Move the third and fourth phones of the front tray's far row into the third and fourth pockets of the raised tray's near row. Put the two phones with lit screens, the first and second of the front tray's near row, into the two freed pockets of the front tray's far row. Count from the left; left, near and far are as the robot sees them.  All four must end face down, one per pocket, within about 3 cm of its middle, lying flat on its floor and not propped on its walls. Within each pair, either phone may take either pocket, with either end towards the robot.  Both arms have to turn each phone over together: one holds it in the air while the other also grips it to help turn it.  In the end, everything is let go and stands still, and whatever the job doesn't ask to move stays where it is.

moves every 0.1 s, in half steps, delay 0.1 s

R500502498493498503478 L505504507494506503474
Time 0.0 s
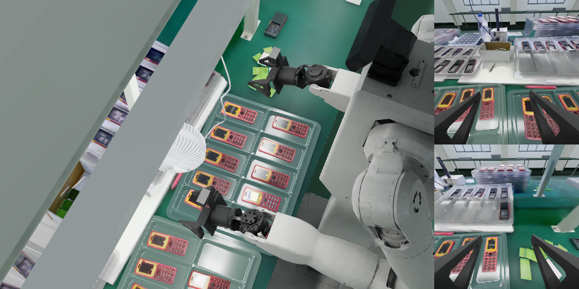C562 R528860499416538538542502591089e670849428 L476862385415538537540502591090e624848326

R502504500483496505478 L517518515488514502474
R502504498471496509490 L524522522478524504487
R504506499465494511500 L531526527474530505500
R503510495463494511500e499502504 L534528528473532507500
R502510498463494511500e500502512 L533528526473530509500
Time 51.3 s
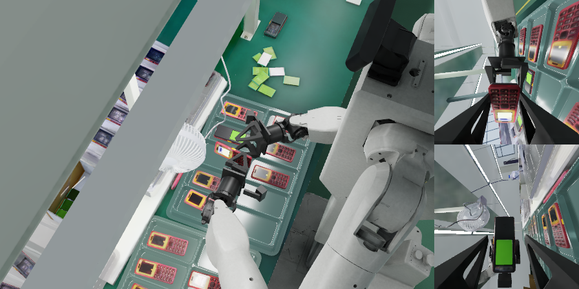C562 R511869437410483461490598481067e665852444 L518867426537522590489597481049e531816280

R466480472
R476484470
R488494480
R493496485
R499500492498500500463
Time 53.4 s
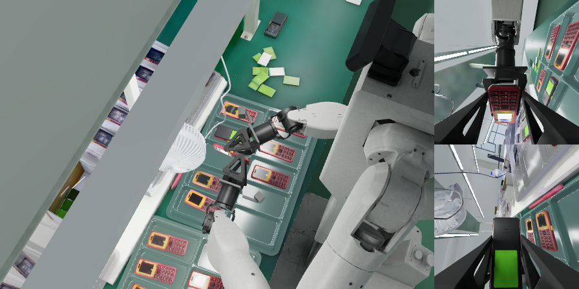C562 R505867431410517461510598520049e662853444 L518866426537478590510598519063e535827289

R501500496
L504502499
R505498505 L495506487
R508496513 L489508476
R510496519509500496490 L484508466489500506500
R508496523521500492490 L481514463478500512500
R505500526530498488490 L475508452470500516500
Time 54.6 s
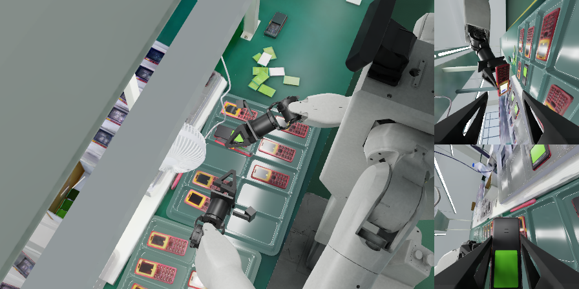C562 R506870439416545470525582552049e660854451 L510869411537517591492599485063e531809274

R481514518536496485490 L478478457472500515500
R479514516536496487490 L481478465480500512500
R480518514538496487490 L488490482489500506500
R482520514538498485490 L499496494
R483520515538498485490 Le490490502
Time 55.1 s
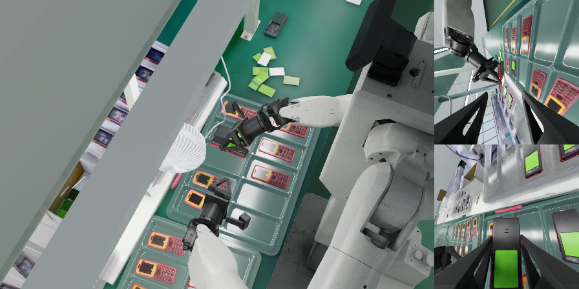C562 R503875441425564485533556576049e651856455 L505865402534537586482593467063e529797267

R480518514536498485490 Le488490502
R480520512536498485490 L496494503
R481520510536498485490 L488490502
R483520505536496485490
R483520507536498485490 L504504499
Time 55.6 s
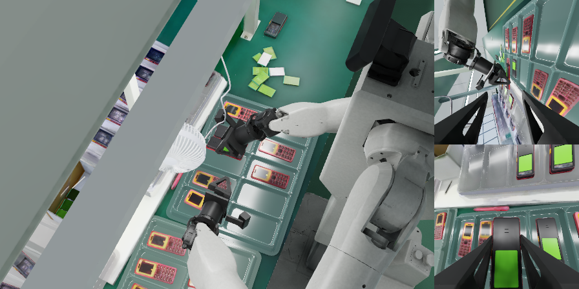C562 R500882444436576507537523590049e641858456 L505864403534537586482593467063e528796268

R485520507530498488490 L506504499
R489520504523498492490e478504468
R493512507513500495490e491504461
R496512499
R501516496
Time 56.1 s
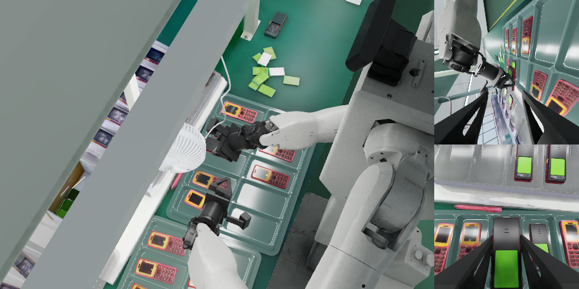C562 R497887445442578522536500593049e635859452 L505865403535537586482593467063e528796268

R500516502 Le490490502
R501516506e506500478 Le490490502
R501516508e507500472 L492496501
R505518503 L492494501
R501510496 L504504499
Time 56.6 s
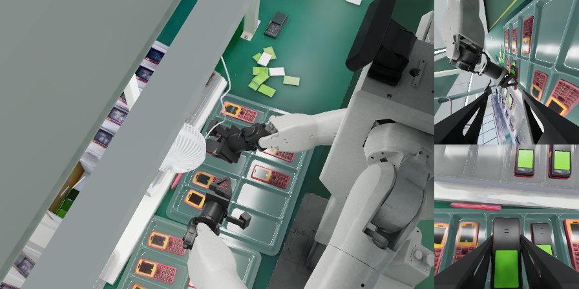C562 R498891445442578523537500593049e636859449 L505864403534537586482593467063e527795268

L506506497
hold
hold
hold
hold
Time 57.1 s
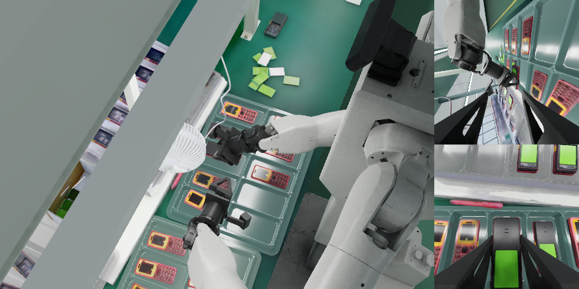C562 R498892444442579522536500593049e636859448 L505865403535537586482593467063e527795268

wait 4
R498510500
R498524502
R500532502
R500530500e501500486
R498528502e501500482
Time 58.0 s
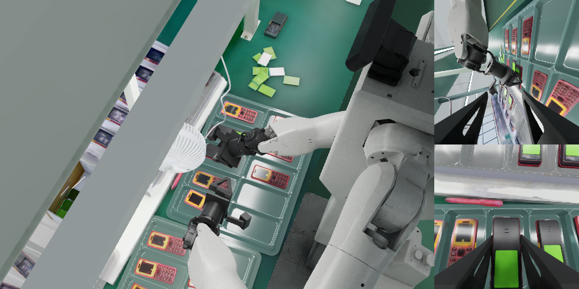C562 R498896444442578522536501593049e636859448 L506865402535537586482593467063e527795268

R501532504
R501530496
R501522496
R500510500500500500514
R500504502500500500511
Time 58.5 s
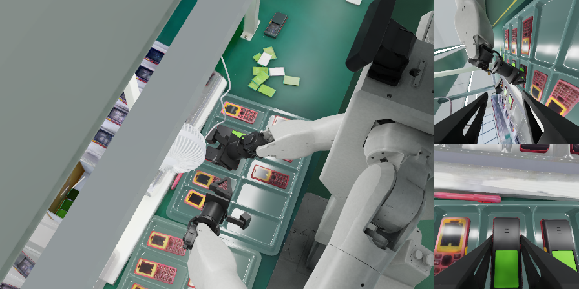C562 R498902445443579523537500593050e636859447 L506865402535537586482593467063e527795268

R500500500500500500509
hold
hold
hold
R502480500
R502460500
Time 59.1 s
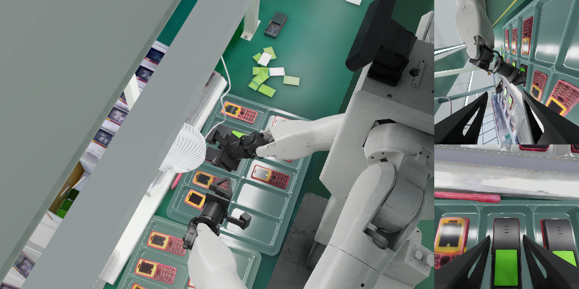C562 R498902445442579523537500593059e637859447 L506865402535537586482593467063e527795268

R504438499501500506500e514498477
R508430500502500512500e524498477
R529430505505500513500
R545430510505498513500
R561436519507498513500
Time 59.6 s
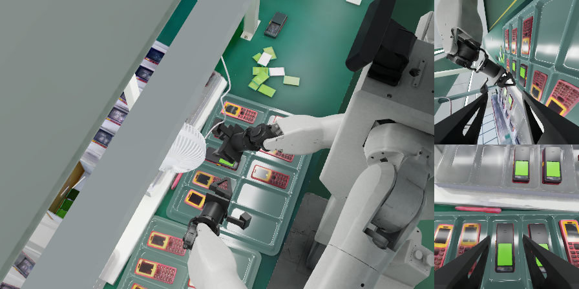C562 R500885446436573524537501593059e642858444 L506865402535537586482593467063e527795268

R568444526508500513500e585484517
R562458525507500513500e577482510
R554470514502500510500
R532488506
R513498502
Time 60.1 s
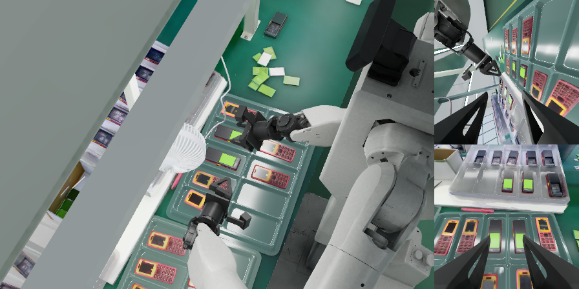C562 R513873451429564528537501593059e657855447 L506865402535537586482593467063e527795268

hold
hold
hold
hold
hold
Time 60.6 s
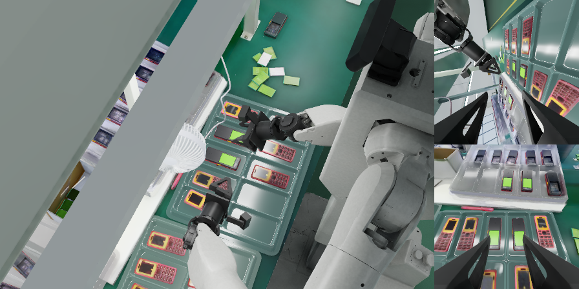C562 R514873451429564528537501593059e660854448 L506865402535537586482593467063e527795268

hold
hold
hold
hold
hold
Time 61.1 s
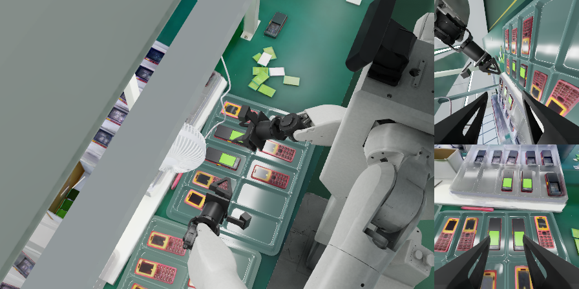C562 R514873451429564528537501593059e659854448 L506865402535537586482593467063e527795268

hold
hold
hold
hold
hold
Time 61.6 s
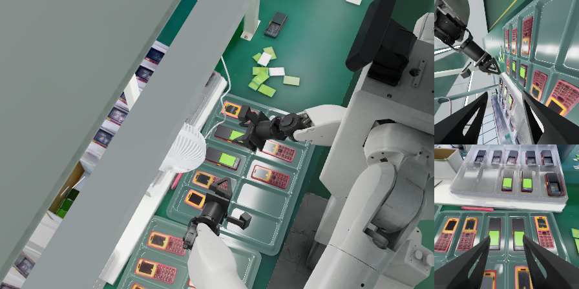C562 R514873451429564528537501593059e659854448 L506865402535537586482593467063e527795268

done
